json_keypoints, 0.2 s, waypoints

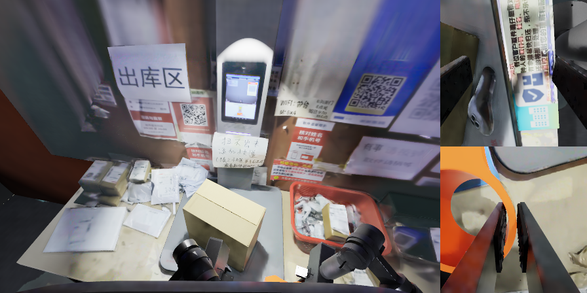R 263 -280 91, 5 11 -99, 90 -43 0, 9. L 259 -13 128, 5 -29 -96, -94 30 -14, 71. Base. Camera 61 1 924, 73 0 -68, 1 -100 0
{"right": {"points": [257.1, -294.2, 209.6, 250.3, -274.4, 90.5, 276.1, -286.5, 90.5]}, "left": {"points": [253.1, 21.1, 242.7, 216.2, 0.4, 121.5, 301.8, -27.3, 134.3]}, "base": [0.0, 0.0, 0.000]}

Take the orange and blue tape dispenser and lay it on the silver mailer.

{"right": {"points": [249.3, -246.2, 213.4, 243.1, -227.8, 94.6, 262.3, -233.3, 94.4]}, "left": {"points": [240.6, 2.0, 252.8, 194.3, -23.1, 135.6, 282.6, -47.0, 141.7]}}
